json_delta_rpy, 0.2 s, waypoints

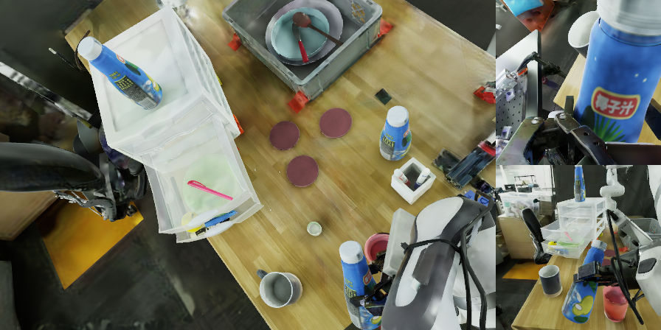R 448 -160 162, -27 78 -56, 79 -15 -59, 67. Camera 467 -203 979, 26 35 -90, 11 -94 -33

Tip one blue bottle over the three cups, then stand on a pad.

{"arm": {"position": {"x": 27.9, "y": 38.8, "z": 19.3}, "rotation": {"roll": 9.9, "pitch": -33.4, "yaw": 6.1}, "grip": 0.32}}
